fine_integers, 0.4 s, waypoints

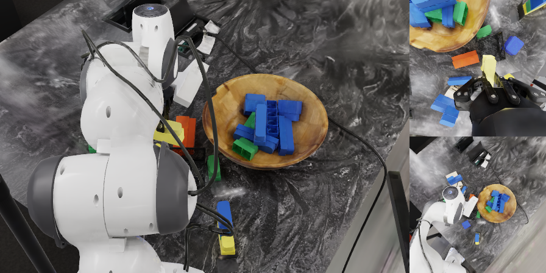R 419 190 158, -1 -2 -100, -99 -11 1, 27. Camera -258 -250 1070, 58 27 -77, 43 -90 0
41936,19018,15785,23231,-20851,49,2711

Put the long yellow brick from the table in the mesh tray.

42097,14808,14410,25505,-18426,-80,0
